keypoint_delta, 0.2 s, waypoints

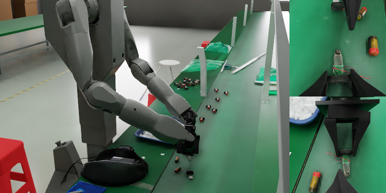R 209 810 1450, 9 65 76, 99 1 -13, 0. L 230 859 1504, -10 54 -84, -99 -1 12, 32. Base. Camera 876, 0 34 94, 100 0 0

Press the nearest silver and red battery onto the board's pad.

R501498502465499504537499495 L502497499529499496466499503
